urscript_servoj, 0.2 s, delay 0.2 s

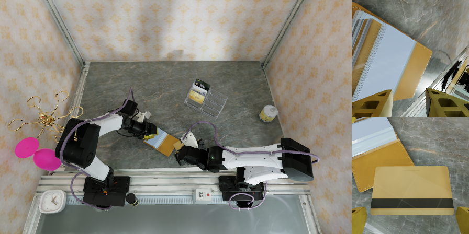R joints 77 71 34 -24 31 38, 144 -56 79, 59 30 -75, 51 -86 5, 84. L joints -15 90 40 -24 47 -26, 223 93 56, -5 -75 -65, 4 -66 75, 27. Camera -189 15 960, 49 -2 -87, -1 -100 2
servoj([1.3505, 1.2309, 0.5983, -0.4235, 0.5329, 0.6634]) # right
rq_move(24) # right
servoj([-0.2578, 1.5639, 0.7068, -0.4176, 0.8203, -0.4549]) # left
rq_move(181) # left

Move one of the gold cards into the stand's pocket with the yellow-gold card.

servoj([1.3636, 1.2308, 0.6140, -0.3960, 0.5760, 0.7112]) # right
rq_move(53) # right
servoj([-0.2549, 1.5198, 0.7458, -0.4356, 0.8458, -0.4690]) # left
rq_move(179) # left
